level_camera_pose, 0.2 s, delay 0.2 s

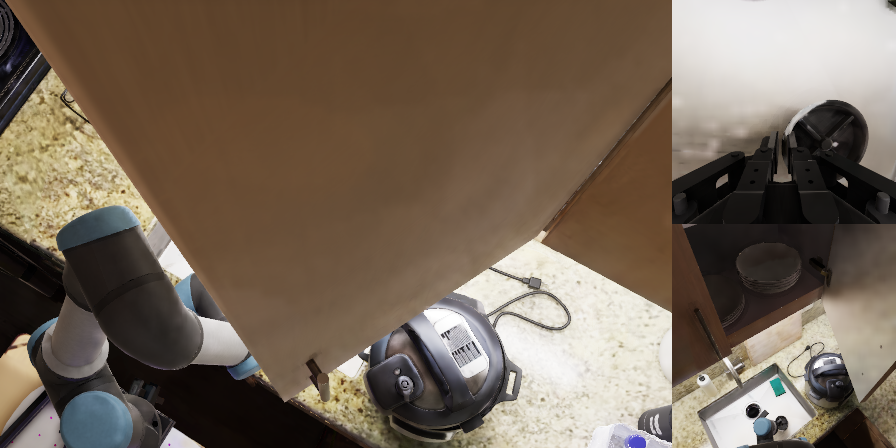R -101 1770 384, 24 97 -9, 91 -26 -33, 8. Camera 1825, 0 95 30, 100 0 0
R475943346524597491591474467008

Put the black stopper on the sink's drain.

R475940346524597491591474467000
